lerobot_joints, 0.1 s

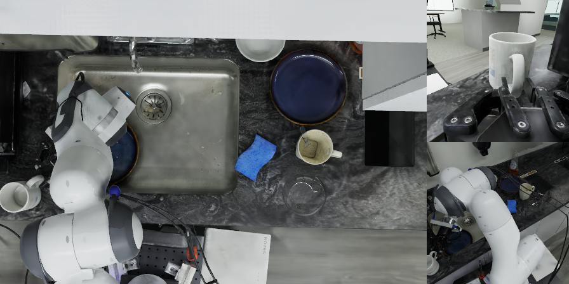R joints 18 38 -2 -116 57 86 20, 320 326 182, -73 66 -19, 67 74 1, 32. Camera 415 -148 1509, 4 0 -100, 11 -99 0
{"j1.pos": 17.6, "j2.pos": 38.1, "j3.pos": -2.1, "j4.pos": -115.9, "j5.pos": 57.0, "j6.pos": 86.1, "j7.pos": 19.6, "grip.pos": 36}

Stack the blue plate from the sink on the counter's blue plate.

{"j1.pos": 15.7, "j2.pos": 38.0, "j3.pos": -3.7, "j4.pos": -114.2, "j5.pos": 54.6, "j6.pos": 85.4, "j7.pos": 18.6, "grip.pos": 40}
